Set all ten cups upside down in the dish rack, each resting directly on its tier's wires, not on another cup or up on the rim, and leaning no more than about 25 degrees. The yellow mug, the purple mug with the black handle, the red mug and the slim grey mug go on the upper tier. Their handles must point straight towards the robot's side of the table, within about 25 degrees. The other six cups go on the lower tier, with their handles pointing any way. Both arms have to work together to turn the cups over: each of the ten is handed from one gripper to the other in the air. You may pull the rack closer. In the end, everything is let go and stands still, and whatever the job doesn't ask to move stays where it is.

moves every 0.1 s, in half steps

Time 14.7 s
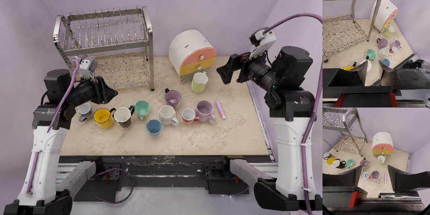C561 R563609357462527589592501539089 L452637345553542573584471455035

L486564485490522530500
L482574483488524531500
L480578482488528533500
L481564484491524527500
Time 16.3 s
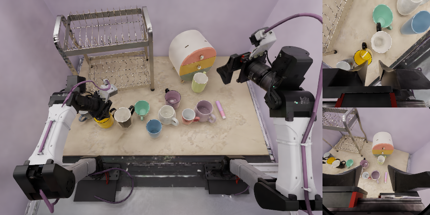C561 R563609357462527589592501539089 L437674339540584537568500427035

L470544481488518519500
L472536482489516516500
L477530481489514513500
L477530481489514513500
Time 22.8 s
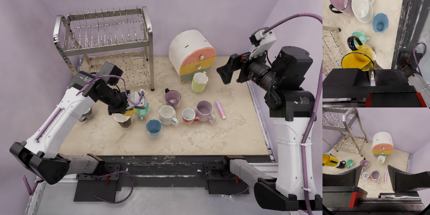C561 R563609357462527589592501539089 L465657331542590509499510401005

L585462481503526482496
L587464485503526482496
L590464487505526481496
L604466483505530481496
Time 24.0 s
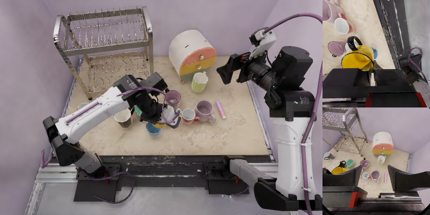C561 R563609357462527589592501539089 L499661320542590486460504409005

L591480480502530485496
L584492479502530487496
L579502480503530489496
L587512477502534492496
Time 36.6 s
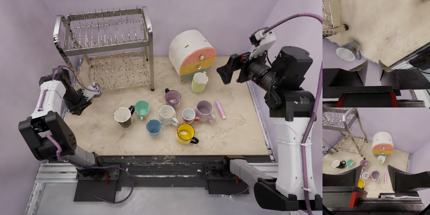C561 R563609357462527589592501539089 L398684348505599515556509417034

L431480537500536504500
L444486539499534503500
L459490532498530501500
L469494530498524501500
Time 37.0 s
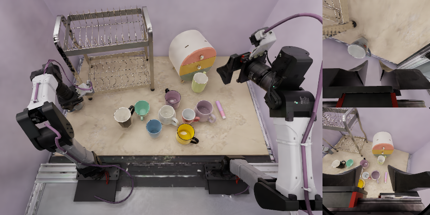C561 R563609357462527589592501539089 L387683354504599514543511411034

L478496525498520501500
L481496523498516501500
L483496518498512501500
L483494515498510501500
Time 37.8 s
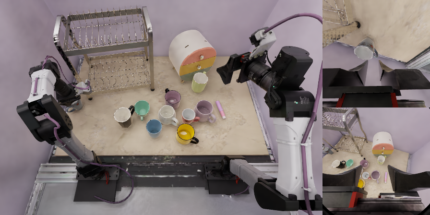C561 R563609357462527589592501539089 L383685360505599512532510406034

L489492505
L493490500
L493490500
L495490499
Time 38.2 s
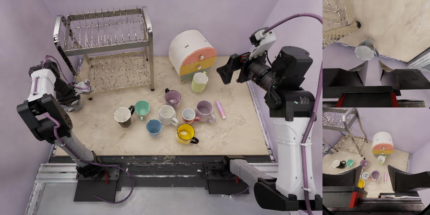C561 R563609357462527589592501539089 L382685361505599512531510405034

L495490499
L496492500
L497496499
hold
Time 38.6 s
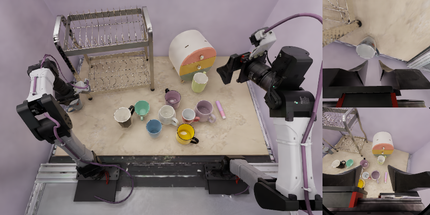C561 R563609357462527589592501539089 L381684361505599512531510405034

hold
hold
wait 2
L501526502
L501552502
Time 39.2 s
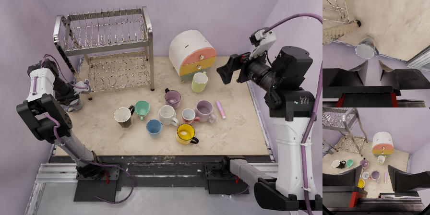C561 R563609357462527589592501539089 L381684361505599512531509405034

L501572502
L502582503
L499564510
L498544513
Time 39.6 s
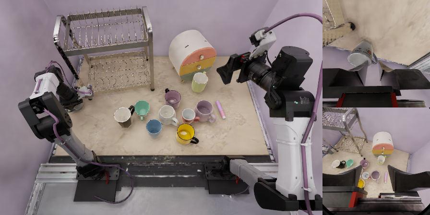C561 R563609357462527589592501539089 L382695360506599509531507405034

L499526510
L501516506
L504514500
L506514499
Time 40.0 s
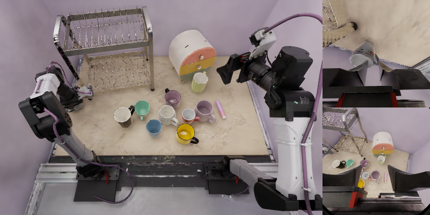C561 R563609357462527589592501539089 L381695362505599512531509405034

L507514496
L507514496
L507512496499500498466
L504504500500500500466
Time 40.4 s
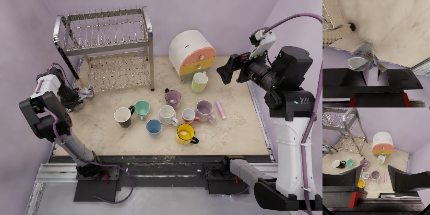C561 R563609357462527589592501539089 L381697361505599512531510405015

L501500502500500500480
L507502496499500498493
L503500498499500498493
L503500498499500498493
L502484496
L502468496
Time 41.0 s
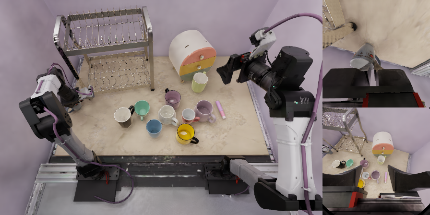C561 R563609357462527589592501539089 L381697362504599512531510405008

L518446484501502497493
L533424473505504497493
L541404471513506499493
L536404478517504501493
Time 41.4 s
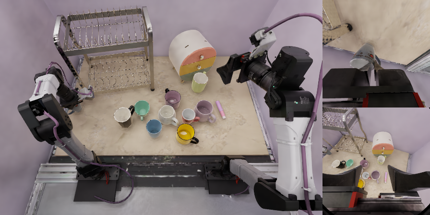C561 R563609357462527589592501539089 L384691357506599510530508405008

L548412471519508500493
L556430466515510498493
L567436457514512496493
L555442467514510496493
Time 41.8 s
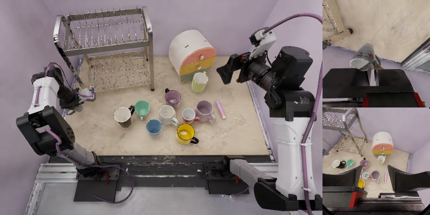C561 R563609357462527589592501539089 L392682351507599514526512404008

L556440468517510497493
L559444466518512498493
L571446459520514497493
L560452468517512497493
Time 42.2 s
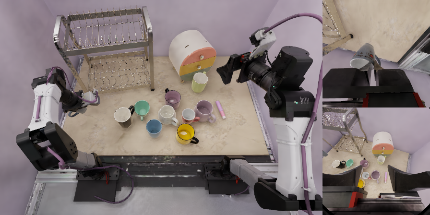C561 R563609357462527589592501539089 L399677345508598518522516404008

L560450468518512496493
L560454468517512497493
L572456461518514496493
L561460465517512497493
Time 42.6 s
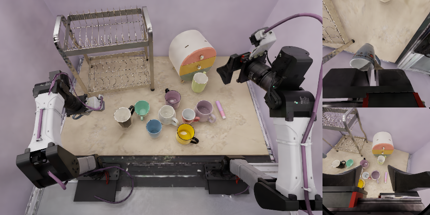C561 R563609357462527589592501539089 L408671339510597523514521403008

L561458465517510497493
L561462462516512495493
L573464458516514495493
L557466463514510496493
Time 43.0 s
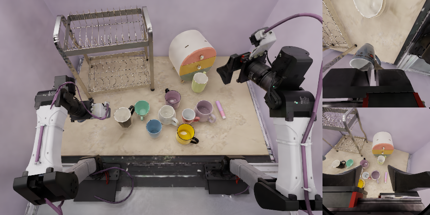C561 R563609357462527589592501539089 L419666331513595528505528404008

L559468462511512495493
L559472462509512495493
L566474455509514495493
L553476463510510496493
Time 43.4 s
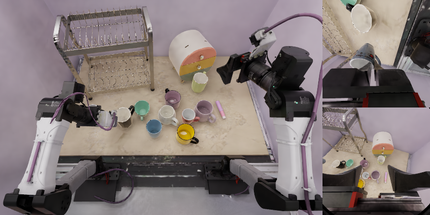C561 R563609357462527589592501539089 L430662324519594529495530405008

L549484458505508497493
L549492458501510497493
L561498454499514498493
L548496464501508497493
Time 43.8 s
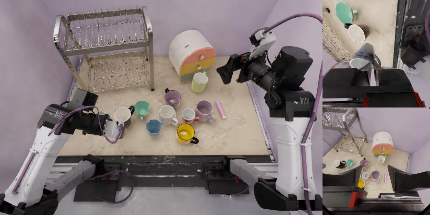C561 R563609357462527589592501539089 L440662316523594524482528406008

L547510474499504498493
L549526484497502502493
L560540487493508504493
L556528499498506501493
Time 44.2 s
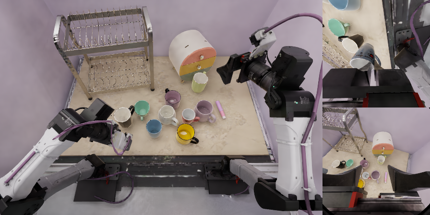C561 R563609357462527589592501539089 L447667308522597514471520406008

L557532517501500502493
L563540527502500503493
L572552529499504505493
L563538527503504501493
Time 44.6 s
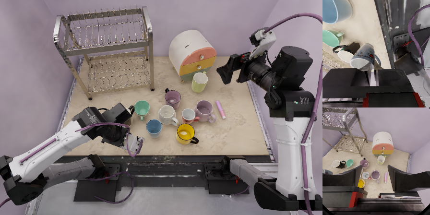C561 R563609357462527589592501539089 L455676308514599506466510407008

L560542534504502500493
L560546536506502499493
L563562539503504501493
L554550535504502500493
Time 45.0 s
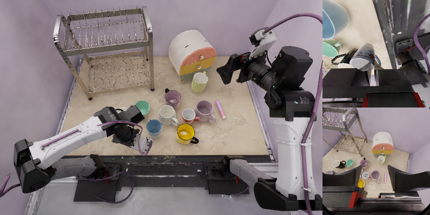C561 R563609357462527589592501539089 L461686311509600501463504407008

L540546532509500495493
L530542526511500491493
R496508500498496497460 L520542521511498491493
R491518501494494494460 L519538519509498492493
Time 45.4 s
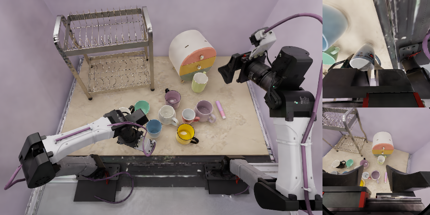C561 R563609357462527589592501539077 L463693311508600500462503407008

R487532501491488489460 L520524521511498491493
R480548503486482485483 L521516522511498491493
R475562501481478481488 L520506521510498494493
R471572502479474480500 L517500520509498495493
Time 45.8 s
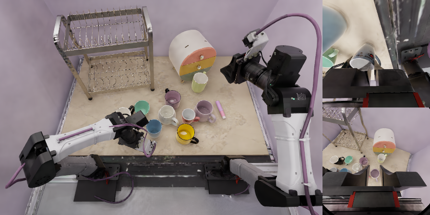C561 R561614358459533585589497545034 L463697312509600501463505407008

R468578498478472479500 L516500518509498495493
R472576496479472478500 L516500518509500495493
R476570496481476481500 L516500518509500495493
R480562494482478483500 L516500518509500495527
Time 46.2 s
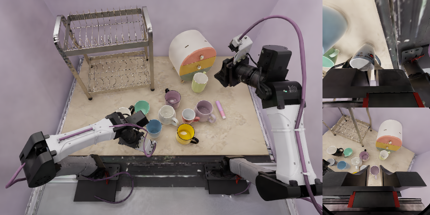C561 R557622358454543578584493554034 L464697312509600502463505407008

R482556494484482486500 L515500517509500495527
R484550493486484488500 L509498511505500497524
R484544493488484491500
R486540492488486491500 L497500495
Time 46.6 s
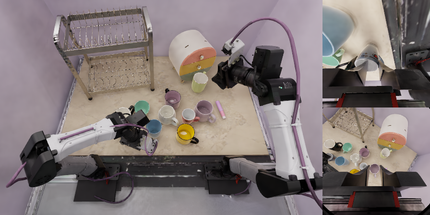C561 R556627358452549572580491560034 L466697315512599506463510408034

R487540494489486493500 L496500493
R486540492487488494500 L496500493
R487538494487488494500 L497500495
R489532493488490496500 L495500496
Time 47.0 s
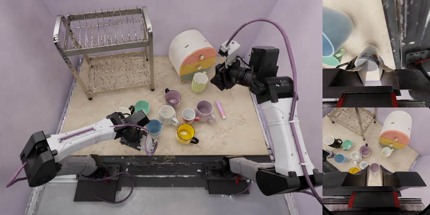C561 R555630358451553569577490563034 L466697315512599506463510408034

R490526492491492496500 L495500496
R492518491493494500500 L495500496
R492516491495494499500 L497500495
R492514491496494500500
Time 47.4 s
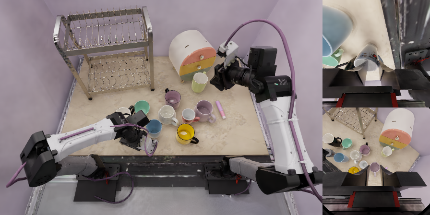C561 R555631358450554568577490564034 L465697314511599506463509408034

R492514491495494499500
R493514493496496500500
R494510494
R498506497
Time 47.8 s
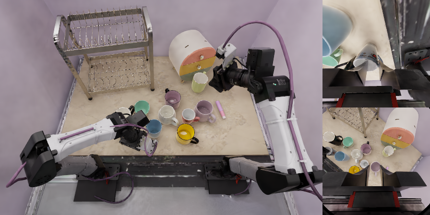C561 R554633358449556566575491565034 L465697314511599506463509408034

hold
hold
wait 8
R491524501493490493500 L500484500
R482552502486480485500 L497468499
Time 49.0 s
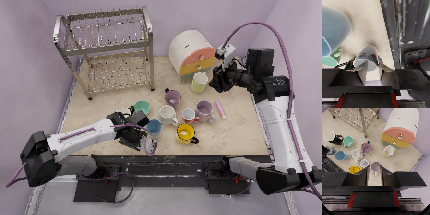C561 R554633357449556565575491566034 L465697314511599505463509408034

R474580500479470478500 L497448499
R471600502472466473500 L501428502
R472610501470464469500 L501420502
R475612497470462469500 L497422499
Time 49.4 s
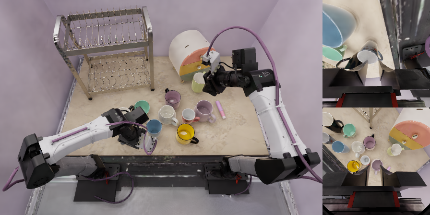C561 R548646358446569549561492579034 L465688314512599506463510408034

R485582495479472478500 L493446497
R490582495481474476500 L499450494496490490500
R489586493480472475500 L506450491495482480500
R490576495481476476500 L511452495496482479500
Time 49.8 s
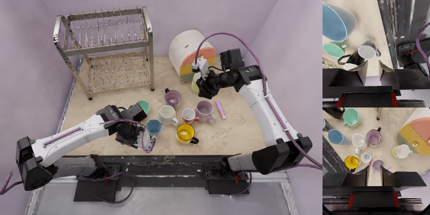C561 R546654357447576538550492586034 L465683312513599504465509407034

R490592495474474473500 L521448496498476471500
R493596493475472471500 L526452496496472467500
R496578490481478476500 L522460498495476473500
R496578490480476475500 L529458501497474469500
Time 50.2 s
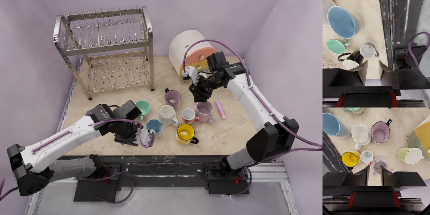C561 R542667357451585521536498593034 L466677311526596504478510403034

R498572489481476476500 L533460501497474469500
R498576489479476478500 L534462502497474469500
R501560490483482480500 L531466509500480474500
R505548492487484482500 L532468513502482476500
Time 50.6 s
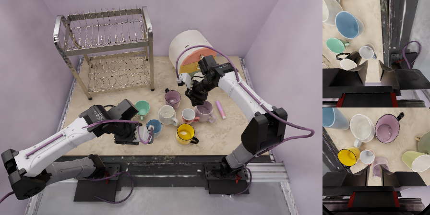C561 R541675356456589510526502596034 L468674309534594504489509401034

R504538491489486486500 L533470515502484476500
R502540492488486484500 L533468515503484475500
R502540492486488485500 L531468516506486475500
R503536493489490486500 L528470516505488478500
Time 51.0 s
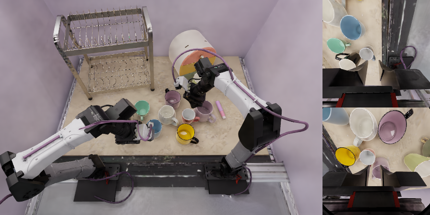C561 R540680356459591504521505598034 L470672308540591505496508400034

R504528495490490487500 L527472517505490481500
R504526495493490488500 L527476517503490482500
R503526493491490489500 L527476517506490482500
R504522495491492489500 L525476518506492482500
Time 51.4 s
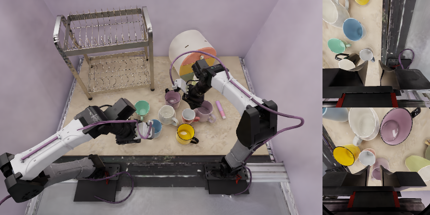C561 R540683355462592501517506598034 L471671308544590506500507400034

R504516495492494491500 L522478517507494484500
R505512497495496491500 L519480516506496487500
R505506497496498493500 L517484516505496490500
R505506497496498493500 L515484517506496491500
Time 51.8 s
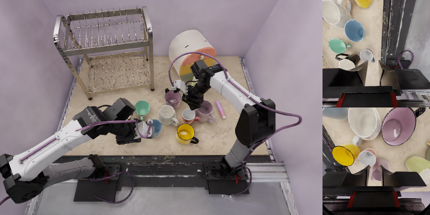C561 R540684355463593499516507598034 L472671308545589507501507400034

R505504497496498493500 L515484517506498491500
R503504498496498493500 L514486515506498491500
R503504498 L512486512505498492500
R503502498 L508488509504500495500
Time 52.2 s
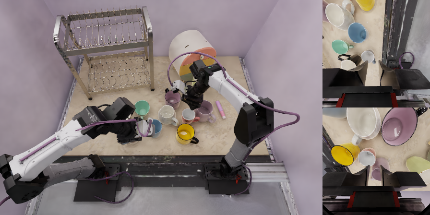C561 R540685355465594498515508599034 L473670310548587509502509400034

L506490506
L502494503
hold
hold
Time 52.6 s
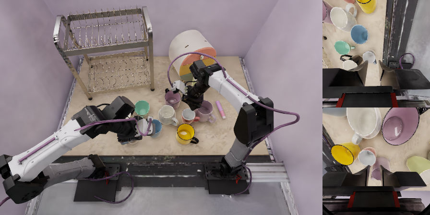C561 R540685355466594497515508599034 L474668310549586510503510401034

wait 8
R496526500 L509496499499490491500
R493550500 L517488501498480482500
R491570496 L525482503499472472500
R489586490 L533478504498466466500
R489570493 L534482505497464464500
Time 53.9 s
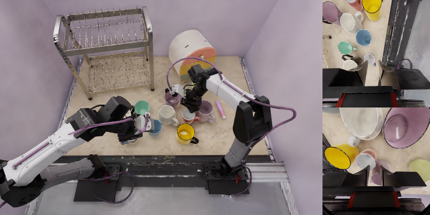C561 R539693355466594496514509599034 L477665311558580517515510402034

R489548497 L535486507494464464500
R491528501 L536488509494464464500
R496520498 L537484510494464464500
R499518491 L536482513496462463500
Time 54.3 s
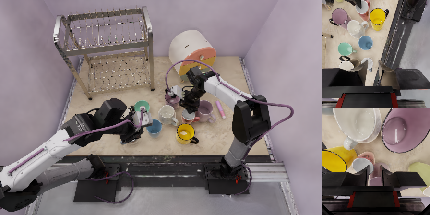C561 R538695356465594498513507599034 L480662311567570525531504405034

R502520487496506500500 L533480520496460463500
R502518485495506499500 L530480522495460461500
R502518485495504499500 L529478524497460460500
R502512487496504500465 L527476526497460460500
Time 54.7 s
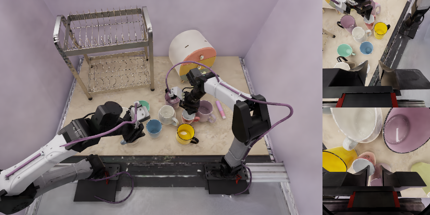C561 R538697355466594497515508599028 L484659313573559534546495411034

R500506496498502501465 L528474527497462460500
R499486498500502500478 L525472529496460458500
R500464500502500499494 L524474532496460458500
R497434495505508504494 L519476528498464462500
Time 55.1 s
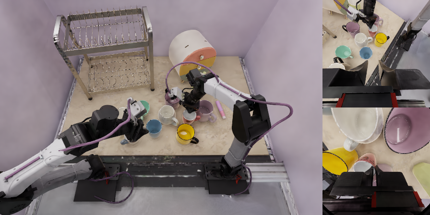C561 R538697354465594496516510598006 L486655315576547544556485419034

R490406492510514508494 L517476527497468464500
R485380491516522514494 L515478528498470466500
R484384496517518516494 L512484523498476473500
R486378497512520523494 L512484523498476473500
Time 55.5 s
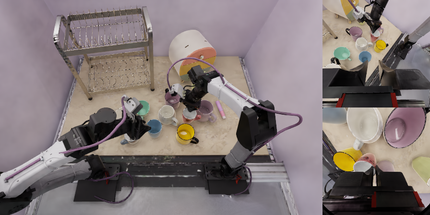C561 R537689352463593501522508597006 L488653317577539551562477425034

R488380496503522528494 L511482522498474471500
R489388493498522532494 L509484523498474471500
R485380495493524539494 L508482525498470466500
R479374496490526546494 L507476531496468463500
